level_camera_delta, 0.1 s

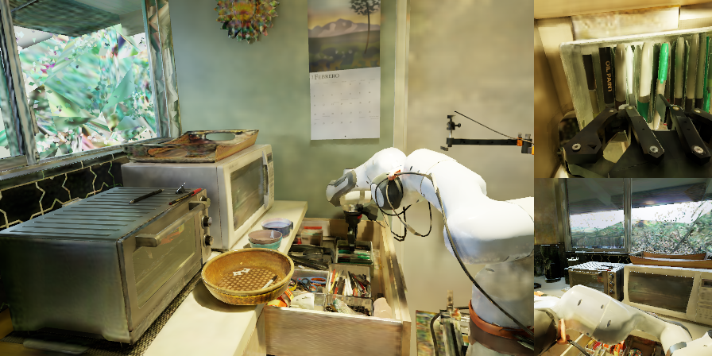R 339 640 1414, 1 100 0, -34 0 -94, 33. Camera 741, -1 22 98, 100 5 0

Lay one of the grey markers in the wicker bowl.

R501501498500500500499
